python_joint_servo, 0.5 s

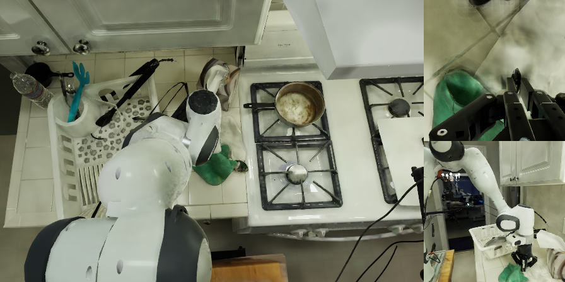R joints 13 27 -22 -128 20 153 105, 528 -100 15, 0 0 -100, 78 -62 0, 13. Camera 254 -98 975, 28 -2 -96, -8 -100 0
arm.servo_j([0.220, 0.480, -0.378, -2.241, 0.344, 2.668, 1.840])
arm.gripper.move(0.013)

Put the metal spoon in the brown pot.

arm.servo_j([0.440, 0.413, -0.605, -2.392, 0.181, 2.950, 1.964])
arm.gripper.move(0.000)
